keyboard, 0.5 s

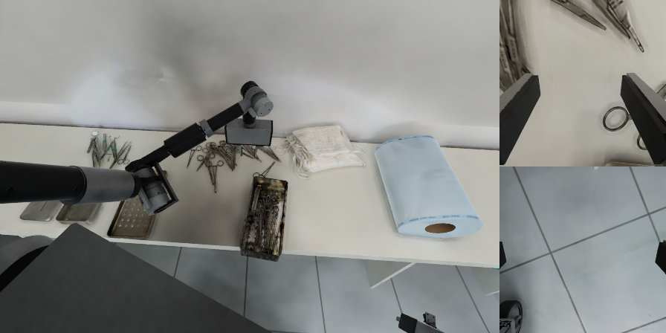R 559 933 97, 14 94 31, 90 1 -43, 82. L 7 655 609, 0 99 13, 100 1 -5, 45. Base. Head 25 50. Camera 723, 1 77 64, 100 -2 0

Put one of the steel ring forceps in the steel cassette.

L> a57 f9 w88 i3 q3 x1
